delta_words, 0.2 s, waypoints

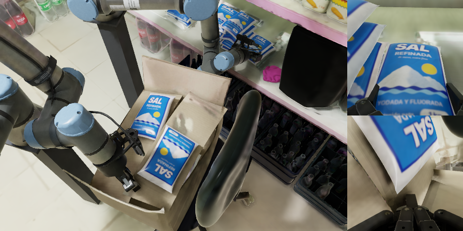R -188 845 299, 30 93 -20, 48 -33 -81, 0. L 284 1146 1087, 55 50 67, 77 -1 -64, 83. Camera 1222, -8 84 53, 100 9 0

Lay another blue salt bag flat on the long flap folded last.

R right 0 tipaway 0 open 1 L right 7 down 10 away 10 tipaway 0
